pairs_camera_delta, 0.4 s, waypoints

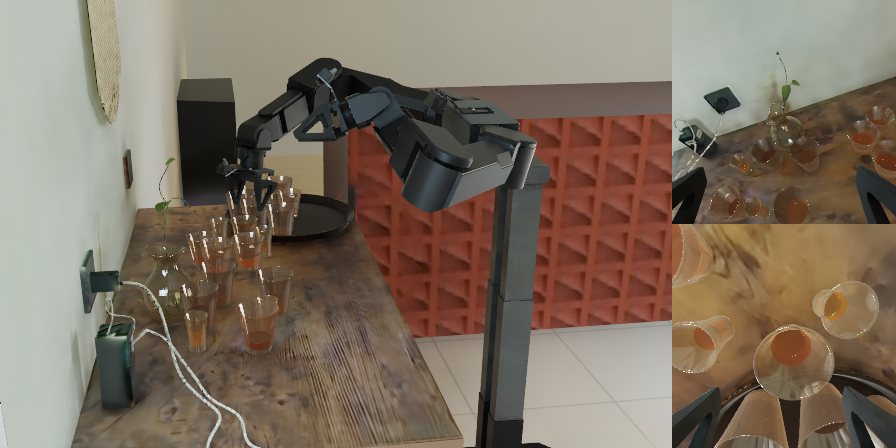R -217 -52 1964, -10 97 22, -77 -22 60, 81. L -70 -180 1599, -93 37 3, 1 -4 100, 99. Camera 737, 0 -94 -34

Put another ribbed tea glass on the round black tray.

R: position x=-13 y=-2 z=-2 rotation rx=-0.4 ry=+1.7 rz=+1.2 grip=+2
